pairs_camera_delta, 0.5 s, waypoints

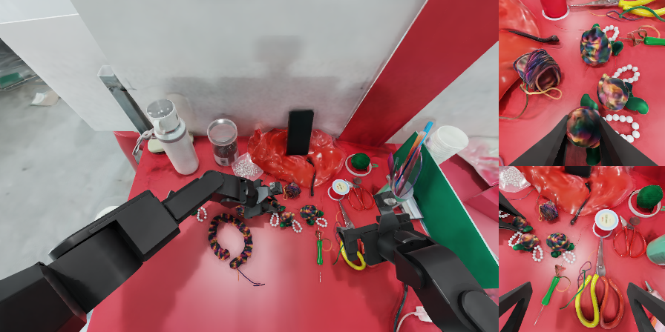R 256 138 511, -15 -12 98, 97 -22 12, 99. L 74 120 669, 74 34 58, -1 87 -50, 29. Base. Camera 662, -1 -50 -87

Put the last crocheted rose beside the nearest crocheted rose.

R: position x=+0 y=+0 z=+0 rotation rx=+0.1 ry=+0.3 rz=+0.8 grip=+1 | L: position x=-1 y=+0 z=+2 rotation rx=+0.6 ry=+0.5 rz=-0.5 grip=+21 | base forward=+0 left=+0 turn_left=+0.0
